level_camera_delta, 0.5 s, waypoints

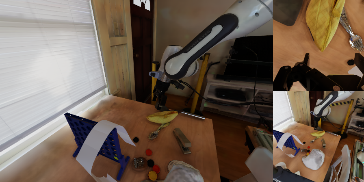R 100 394 544, -24 97 -4, 14 0 -99, 88. Camera 532, -3 47 88, 100 5 0

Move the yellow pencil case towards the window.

R486508511500497502499
